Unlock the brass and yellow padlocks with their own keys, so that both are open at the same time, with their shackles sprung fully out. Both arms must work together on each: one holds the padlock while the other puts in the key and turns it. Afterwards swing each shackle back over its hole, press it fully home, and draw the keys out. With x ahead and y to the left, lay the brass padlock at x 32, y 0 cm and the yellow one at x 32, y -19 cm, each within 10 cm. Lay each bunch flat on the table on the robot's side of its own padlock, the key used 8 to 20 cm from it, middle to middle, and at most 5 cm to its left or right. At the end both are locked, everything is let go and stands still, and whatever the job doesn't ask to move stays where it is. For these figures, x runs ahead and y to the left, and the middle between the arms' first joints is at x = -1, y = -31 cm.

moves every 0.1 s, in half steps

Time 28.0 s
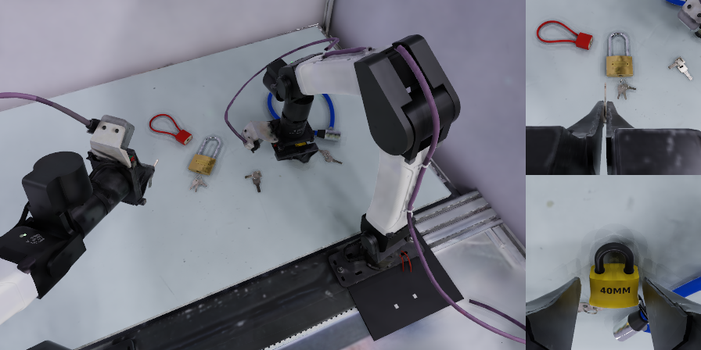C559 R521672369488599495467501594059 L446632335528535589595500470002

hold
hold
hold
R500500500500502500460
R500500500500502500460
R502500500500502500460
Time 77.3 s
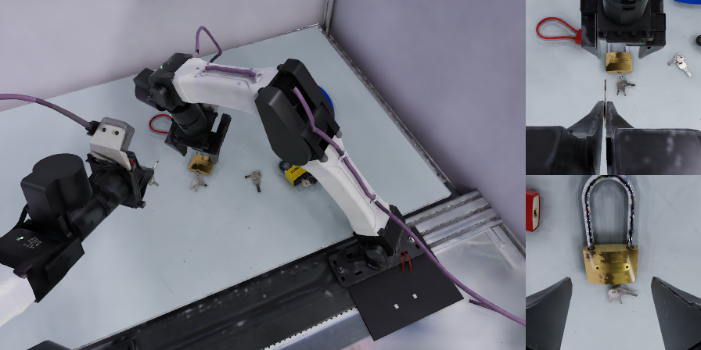C559 R462666364509597524595499470076 L446632334528536589595500470002

R500534498
R503532495
R503530495
R505532495
R505532495
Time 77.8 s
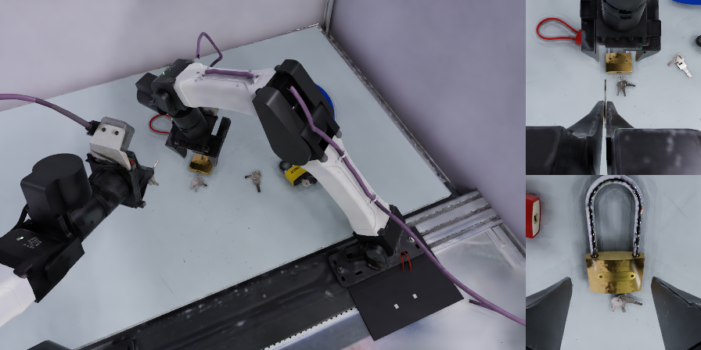C559 R461669364508597525595500470076 L446632334528536589595500470002

R508536494
R508530494
R508524494
R508518494
R508516494
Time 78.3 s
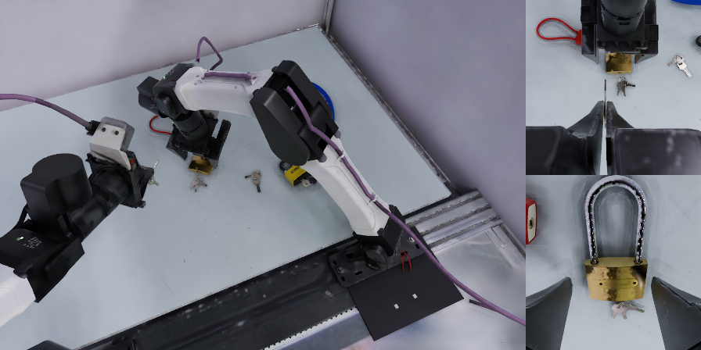C559 R461671364507597525595500470076 L446632334528536589595500470002

R508516492
R510516492
R510514492
R505508495
hold
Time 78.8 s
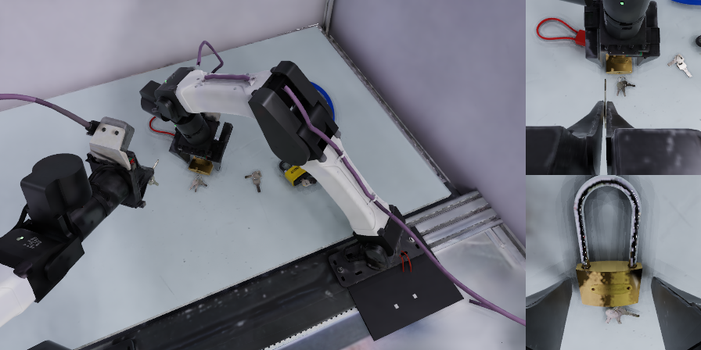C559 R462673364509597524596498471076 L446632334528536589595500470002

hold
hold
hold
R500498498500500500460
R500498498500500500460
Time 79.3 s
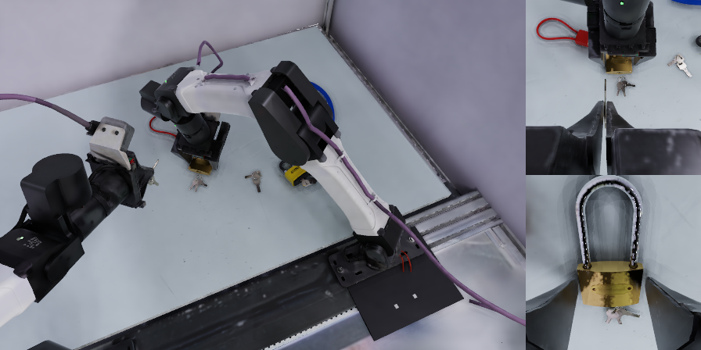C559 R462673364509597524596498471060 L446632334528536589595500470002

R499498498500500500460
R500498498500500500460
R500498498500500500460
R500498500500500500460
R498462500501502504490
R496424499502502507490
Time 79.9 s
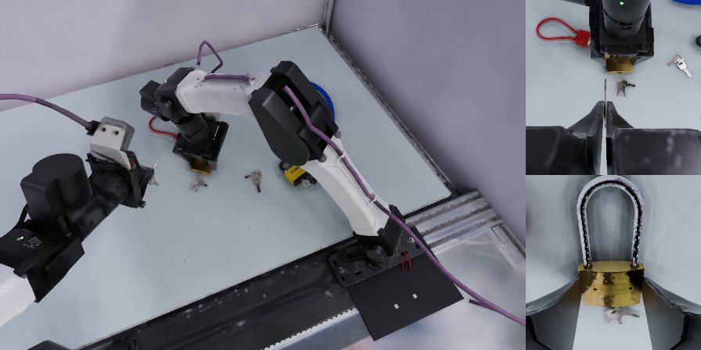C559 R462673364509597524596498471057 L446632334528536589595500470002

R494406499508504518490
R486388499511504529490
R479388501520506546490
R472390504523508557490
R463404508528510564490
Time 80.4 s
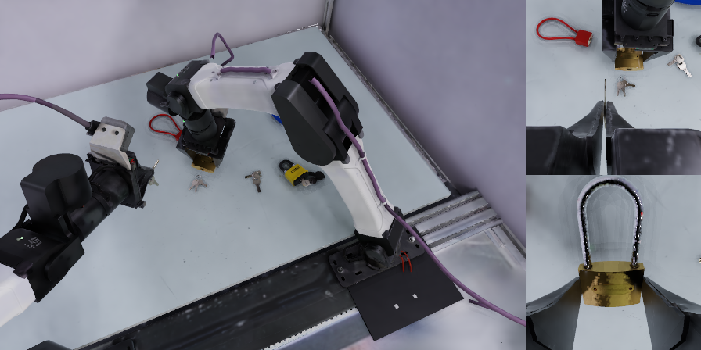C559 R466665361500596527595508471057 L446632334528536589595500470002

R452414513528510571490
R442420517530510573490
R438416518529508577490
R431406520530508579490
R428398524531508584490
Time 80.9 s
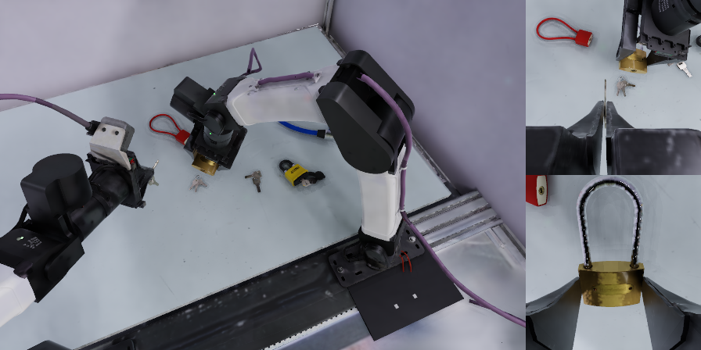C559 R466663358476590537589536470057 L446632334528536589595500470002

R426392523531508584490
R428388524533506586490
R426384523532504588490
R428378524532504588490
R426370523532502590490
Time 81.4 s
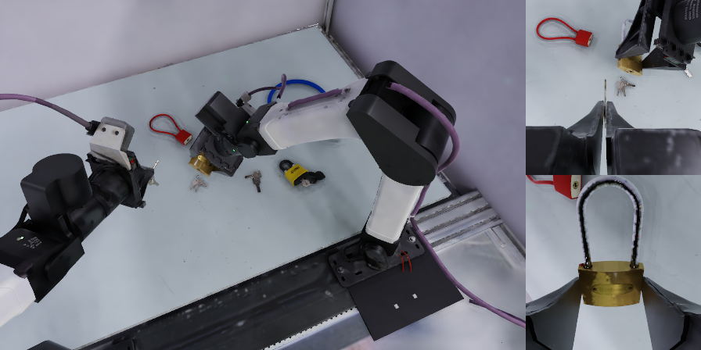C559 R464661358453575547573562473057 L446632334528536589595500470002

R430372526529502577490
R432364525528500579490
R437368524525500568490
R442366517526500572490
R445364514528498579490
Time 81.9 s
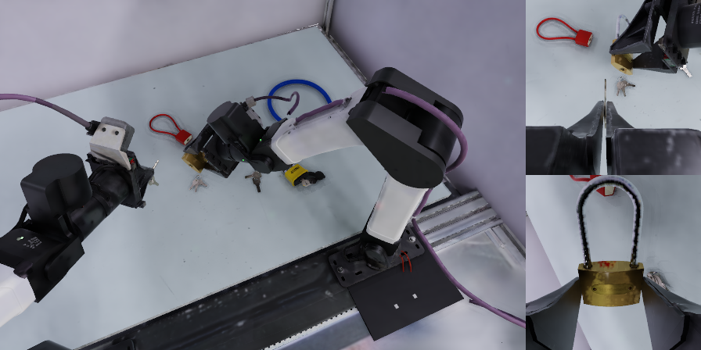C559 R461658359440561552560577477057 L446632334528536589595500470002

R448358512531498586490
R450362513527498576490
R447354514530496579490
R449356508530496581490
R453368497530494581490
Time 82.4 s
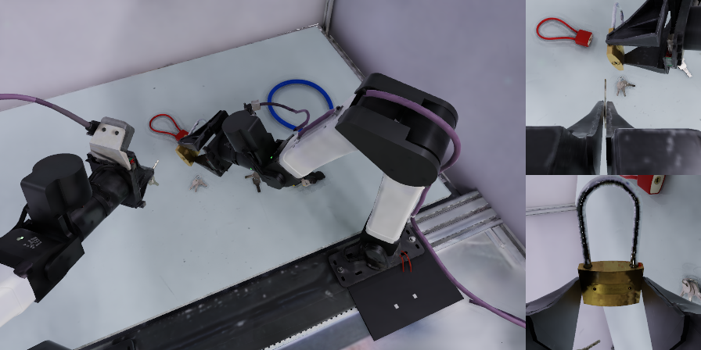C559 R457651359427539557537592486057 L446632334528536589595500470002

R460380486526494572490
R462376480524494563490
R466372479523494559490
R471374485520498554490
R476388488517500549490
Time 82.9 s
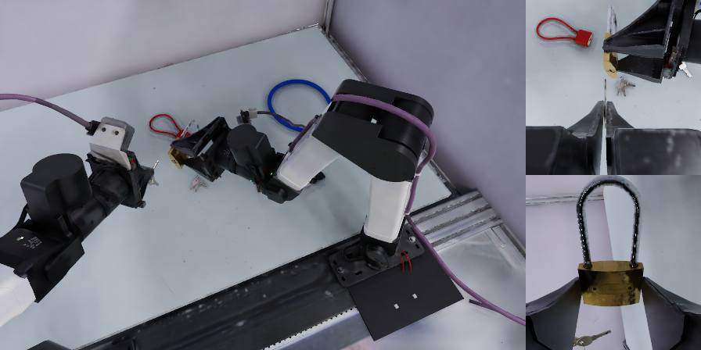C559 R454648355420522556522597493057 L446632334528536589595500470002

R480402489514500543490
R482408488513500540490
R485410492513500538490
R488410497511500538490
R489412502510500535490
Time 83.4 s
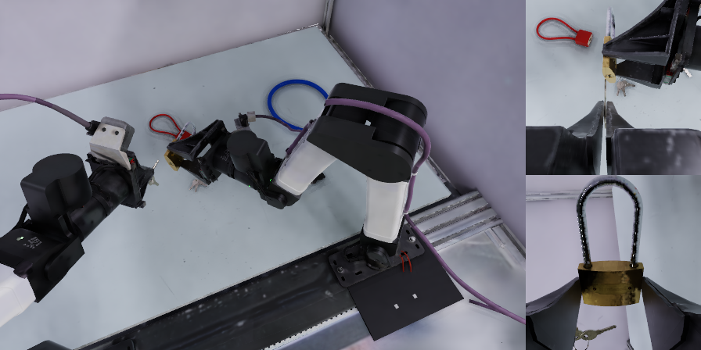C559 R452646353419517556517598495057 L446632334528536589595500470002

R489414503510500535490
R489416503510500533490
R489416503510500533490
R491420502509500531490
R491428502510500527490
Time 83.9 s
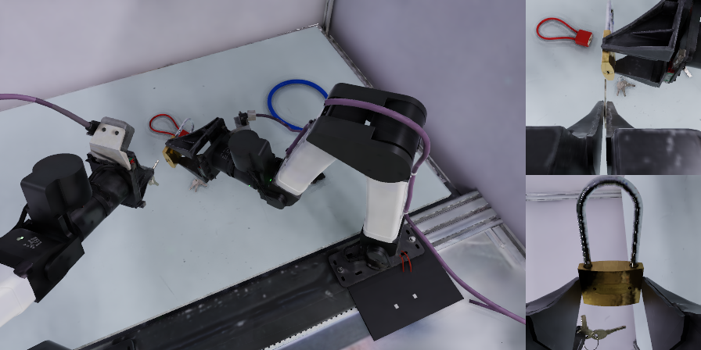C559 R452643353418512557511599496057 L446632334528536589595500470001

R491438502509500523490
R494448501508500518490
R494458501507500514490
R494468501506500510490
R496478501502500507490
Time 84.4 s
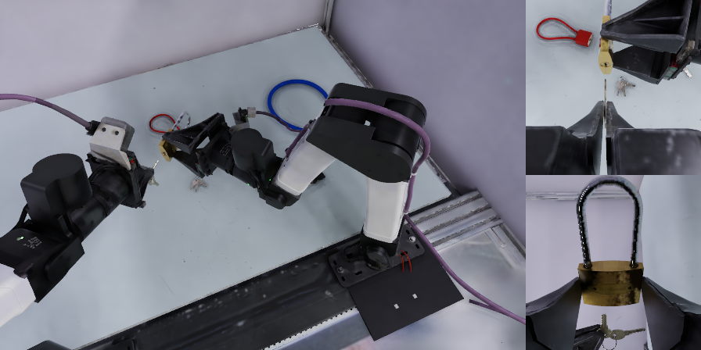C559 R451637353418503557503600499057 L446632334528536589595500470001

R498486501
R500494500
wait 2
L498502501
L496504501
L496504501
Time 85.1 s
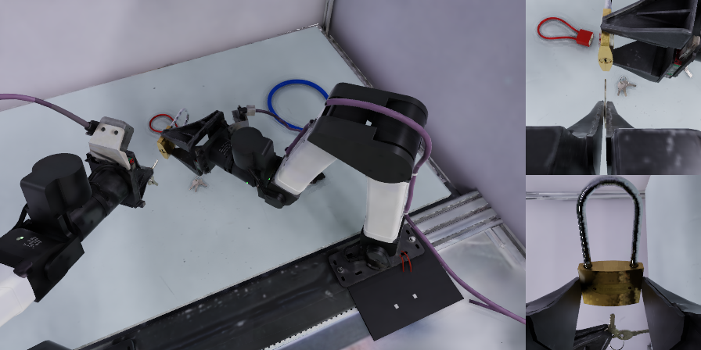C559 R451635353418501557501600499057 L446632334527536589596500471001

R500504500
R500508500
R500508500
R500508500
R500506500
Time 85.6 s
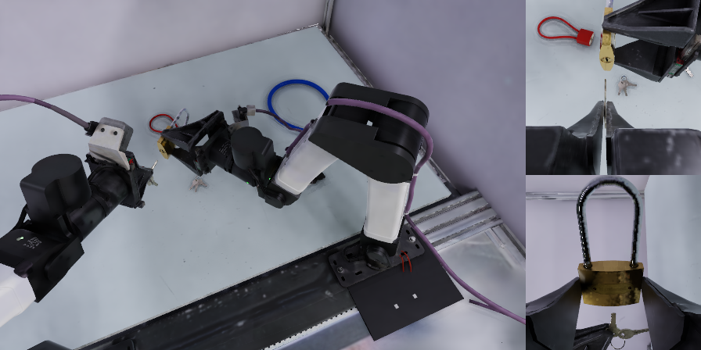C559 R451635353418502557502600499057 L446632334527536589596500470001

hold
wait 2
R496502493500498498490 L498498500
R492502484500496500490 L498496501
R489502477500494500490 L498496500
R489500477502494500490
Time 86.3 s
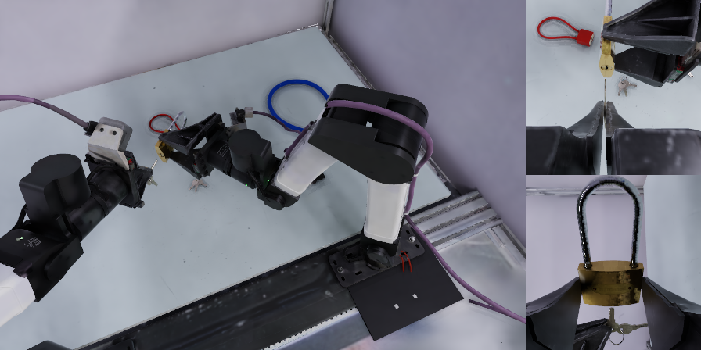C559 R450636351417503555502600499057 L446632334528536589596500470001

R493500486
R495500488502496500490
R495500488
R495500488
R494500484500496500490
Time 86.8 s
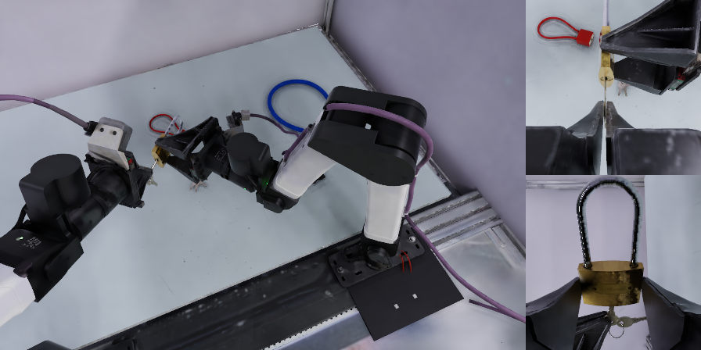C559 R449636348415503553502600499057 L446632334528536589595500470001

R493500486500496500490
R496500491
R496500493
hold
L500496502
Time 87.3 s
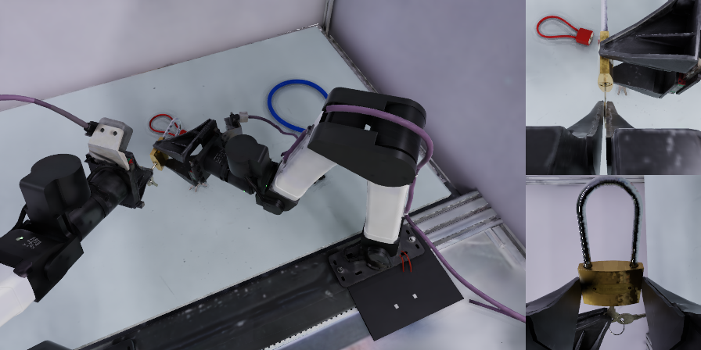C559 R448636347415503552503600499057 L446633334528537589595500470001

L500494502
L500494502
L500494502
L500494502
L500494502
L501494502
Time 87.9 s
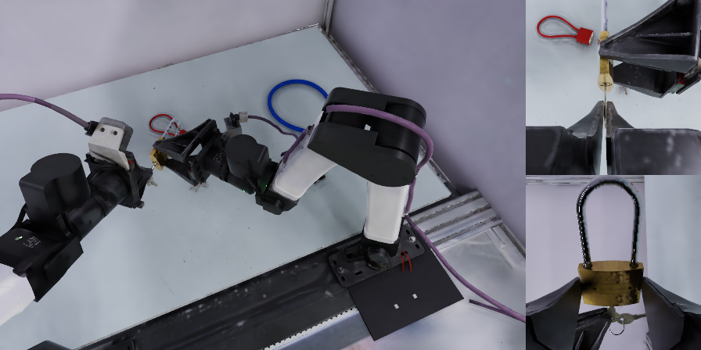C559 R448636347415503552502600499057 L446632334528537589595500470001

L501496502
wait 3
L504498507
L504498515
L507498522
L510498527
L510498527
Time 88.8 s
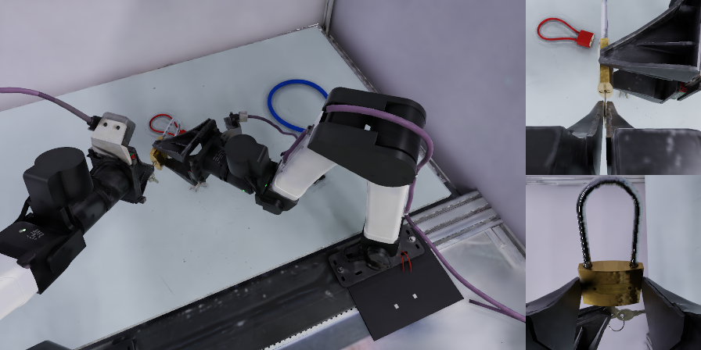C559 R448635347415503552502600499057 L446632336527538589595500470001

L510498527
L507500520
L505500514
R499502496 L506500510506500510499
R499500494 L506500508509500521499
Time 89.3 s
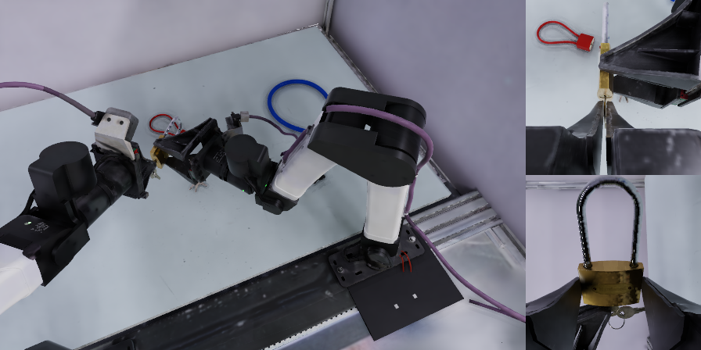C559 R448635348416503554502600499057 L447632338527538589595502470001

R499502494 L508500508514502536499
R499502494 L506500508517500547499
R499502494 L506502508520502554499
R499502494 L504502507521502557499
R499502494 L504502507521502557499
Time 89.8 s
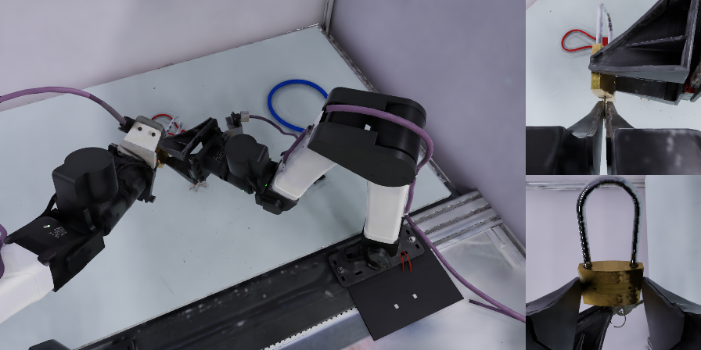C559 R448635348416502554502600498057 L448632338518537591591528470001

R499502494 L505504505523502557499
R498504493 L505508505523502559499
R498506491 L503510503523502559499
R498506491 L503510503521502559499
R498506491 L503512503521502557499
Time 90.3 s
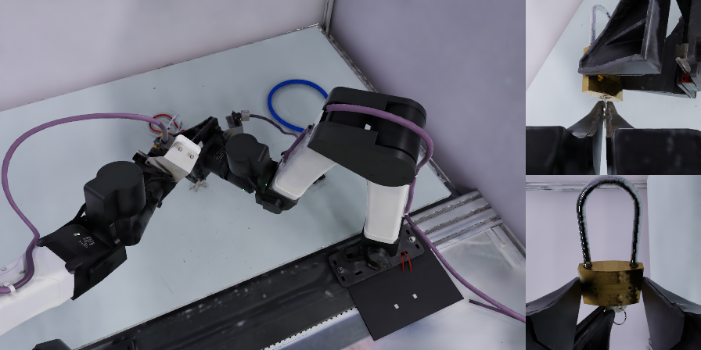C559 R449635348416501555501600499057 L449632338507530595573563474002

R498506491 L501510502517502541499
R498506491 L500508502510502525499
R498504491 L500506502507502512499
R498504493 L500506502505502505499
R498504493 L501506502
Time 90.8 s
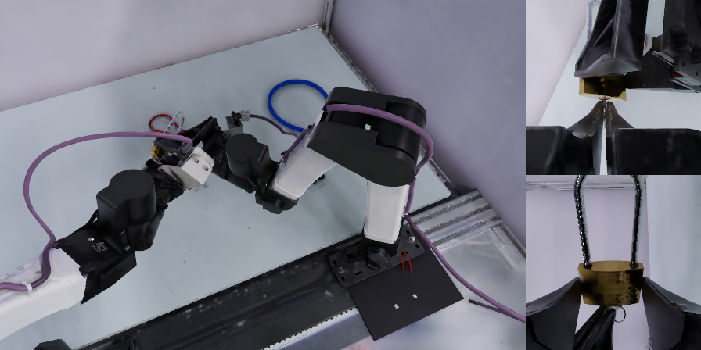C559 R449635348416502554501600499057 L449633338505528596562574476002

R498504493 L501506502
R499504494 L501506502
R499504494 L501506502
R499504494 L504506501
R499504494 L502504500498500483499
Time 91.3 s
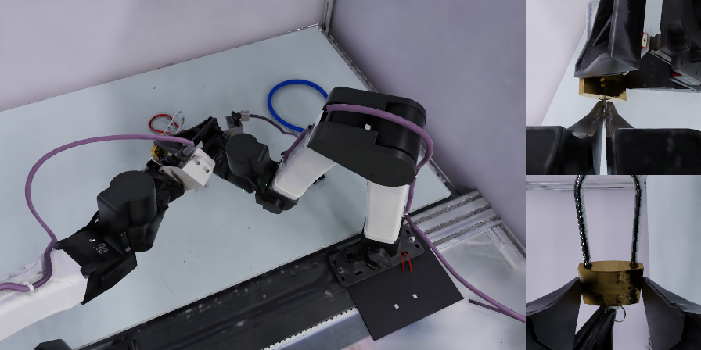C559 R449635348416502554501600499057 L449633338505527596562575476002

R498504493 L500502498493500468499
R498504493 L499500498489500452499
R499502494 L497498495485500443499
R499502496 L497498495482498440499
L499498496482498440499
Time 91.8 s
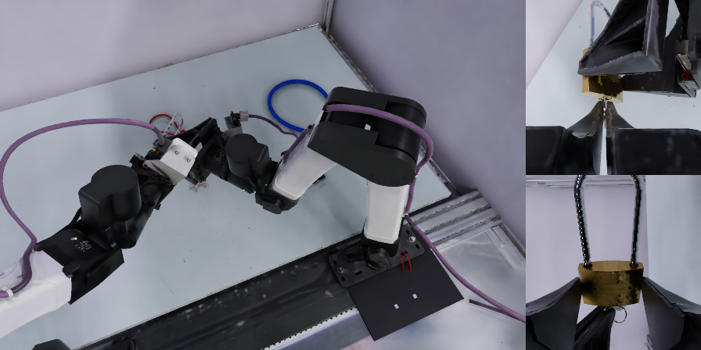C559 R448635347415502553502600499057 L448633338511531594578557472001

L497498497480498440499
L497498495480498438499
L495498495480498438499
L495498495480496440499
R501502502 L495498495480496440499
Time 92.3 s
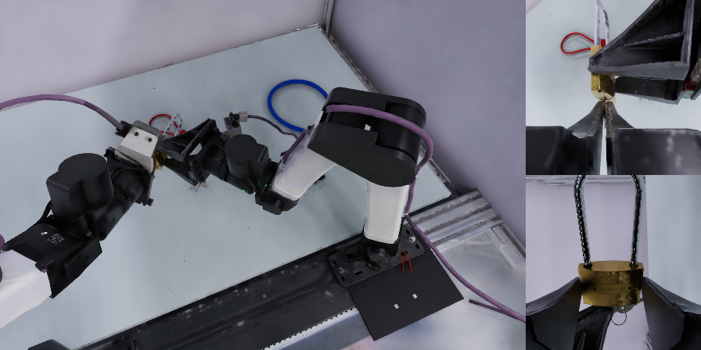C559 R448635347415502552502600499057 L447632337521534592591528469001

R503502505 L495498495479496441499
R503500505 L497498495484498455499
R502500507 L499498496489498471499
R504502507 L501500496492498484535
R504502507 L501500496494498490535
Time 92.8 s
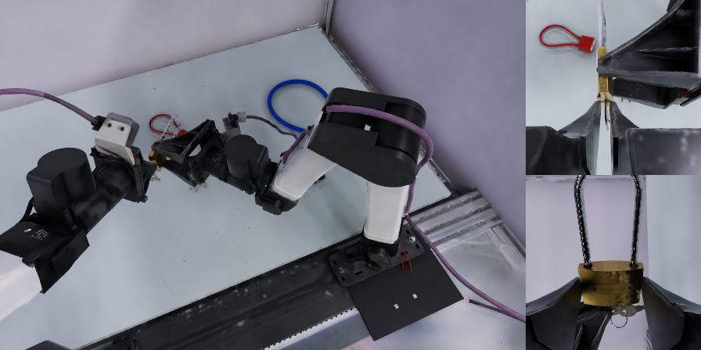C559 R447635345413502549502600499057 L447632337528535589595504469020

R504500509 L499500496496496493529
R508500525500512500490 L499500496495498495500
R511498531500514500490 L499500496495498495500
R509498529500512500490 L499500496
R508498525500512500490
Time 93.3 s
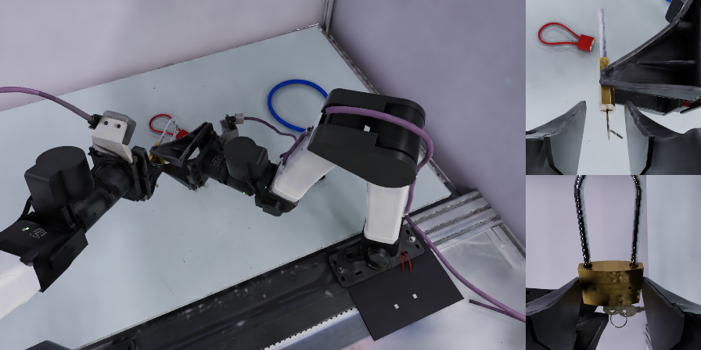C559 R447636344413503549502600499057 L446632337528536589595500470036

R507498520500510500490 L500506484505500497500
R503498511 L499508471513502497500
R508498518500486500490 L506518468524502493500
R513498530500470502490 L514528475535504490500
R519498540500456502490 L516520492529502492500
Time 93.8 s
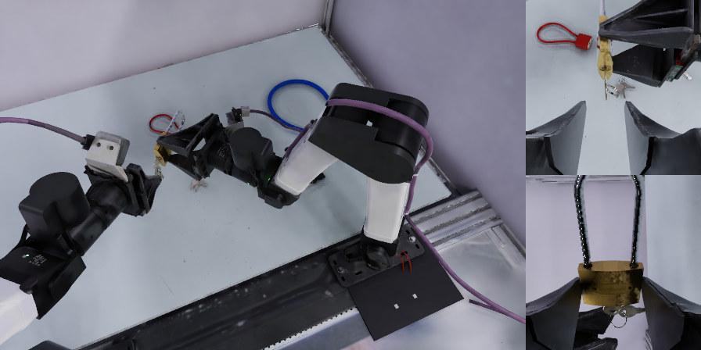C559 R451636352413503550502600499057 L446635331530528591595499469036

R517498531501446502490 L514502503524502493500
R508498510501438502490 L507482512517500496500
R498490493501436504490 L502490509513498497500
R497486485503440505490 L501506502
R498488481501448504490 L502512500
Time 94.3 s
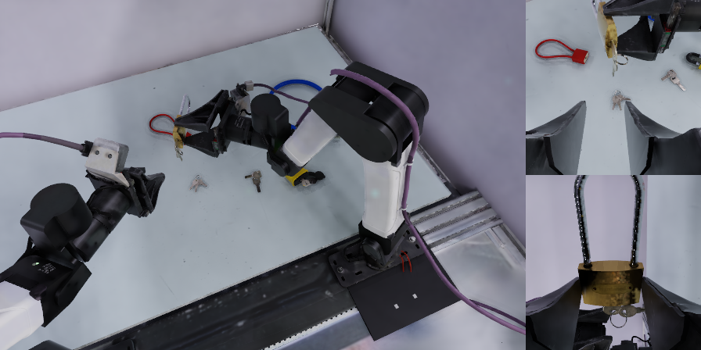C559 R456636361404502529501600499057 L448632333531518593595499468036

R498494483500454502490 L498516500
R499500485500462500490 L499514498
R500500492498466500490 L498506500
R501502494498470500490
R500502498496472499490
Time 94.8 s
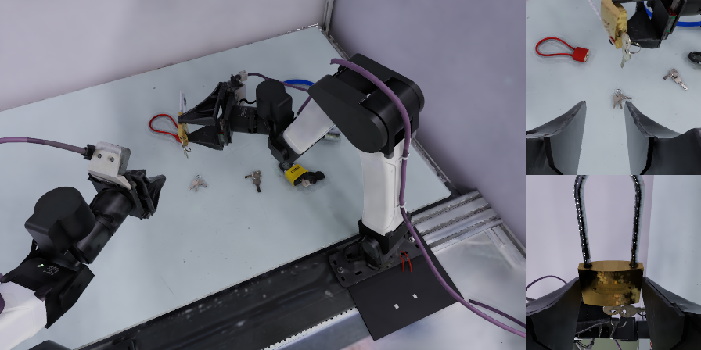C559 R457634361401499514500600500057 L448634333531518593595500469036

R499506498497476497490
R498506493541482493490
R494506490585488490490
R494506490624492489490
R494496492648494491490
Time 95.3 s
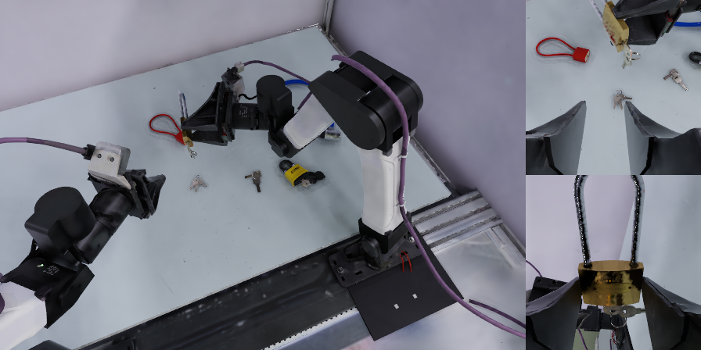C559 R458638362400502508504594533057 L448634333530518594595500469036

R494482492662492492490
R494478492671494492490
R493486488671494490490
R496498491669496489490
R499508494666500486490
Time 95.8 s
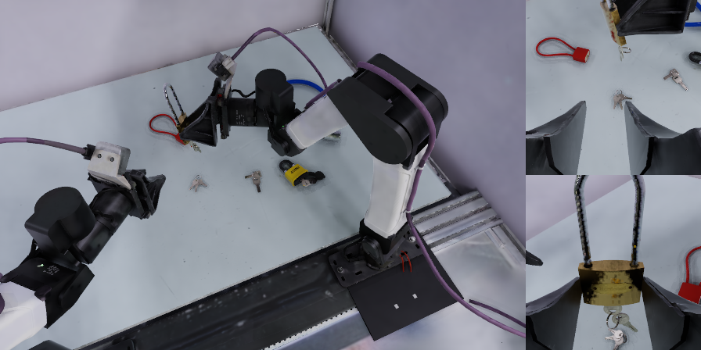C559 R457634361400498505504525597057 L448634333530518594595500469036

R501512496666502486490
R500506498668502487490
R499496498669500489490
R498488500673500492490
R498482500674500495490
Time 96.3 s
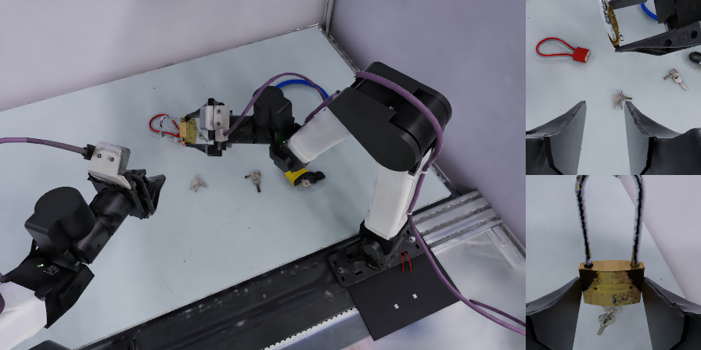C559 R458638361400502505502437577057 L448634333530518594595500469036

R496476499676498495490
R494478499676498495490
R495488497630498496490
R496498493583498495490
R495498488546496499490
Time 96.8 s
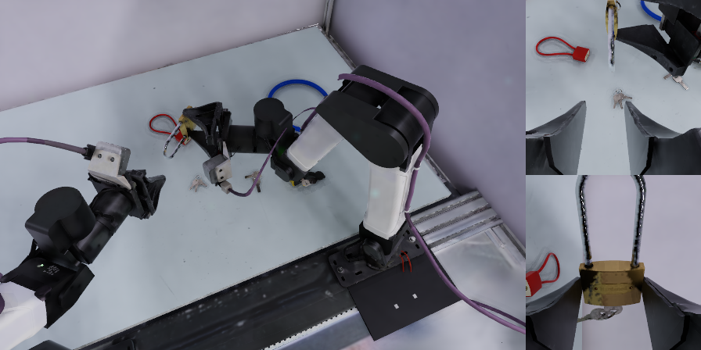C559 R458636363400501506500401513057 L447634332530519593595500469036

R495494488525496500490
R493498486515496499490
R493506486509496498490
R495506488504496499490
R498508491
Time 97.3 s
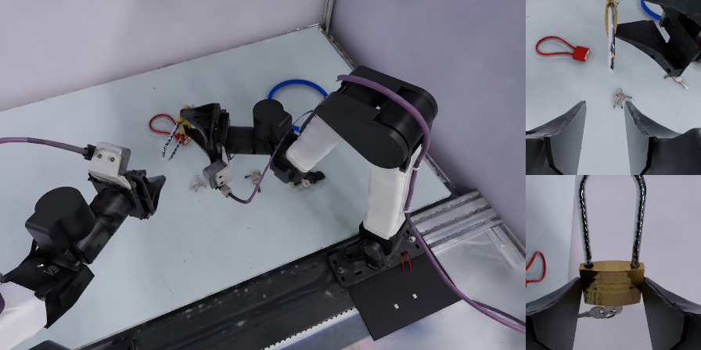C559 R457634362400500505500400501057 L447634332530519593595500469036

R499508496
R499506498
hold
hold
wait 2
L507498514
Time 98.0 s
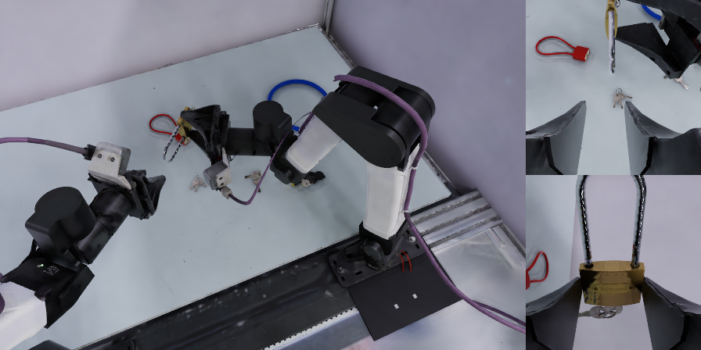C559 R457635361400500504500400501057 L447634332530519593595500469036

L514498528
L518496537
L515476532509500498500
L513458532515498496500
L511454531516498494500
